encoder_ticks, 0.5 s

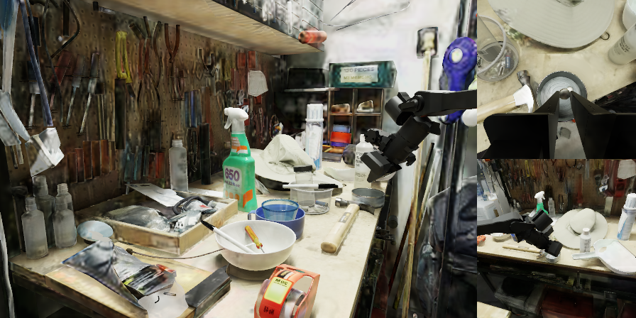R joints -53 137 132 -53 -17 -25, 394 -436 75, 54 -23 -81, -39 -92 0, 11. Camera 323 474 290, 45 -87 -19, -89 -46 -1
1448,3606,3550,1444,1858,1762,11

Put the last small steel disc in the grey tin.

1464,3662,3540,1517,1867,1778,5
